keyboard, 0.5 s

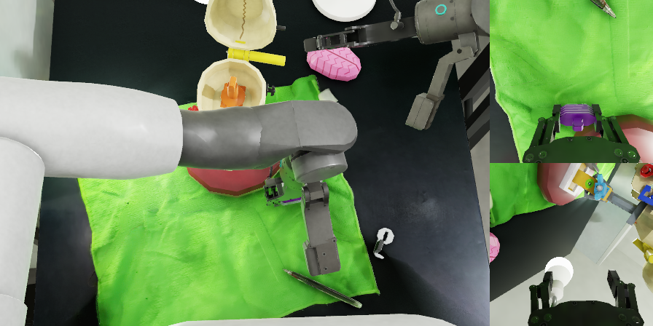R 112 723 411, -85 51 10, -50 -74 -45, 71. L 73 866 221, -2 100 1, -98 -1 -21, 39. Camera 891, 0 95 31, 100 0 0

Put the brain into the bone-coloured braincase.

R> d5 f19 w10 i5 q3 l6 L> f2 k1 x39
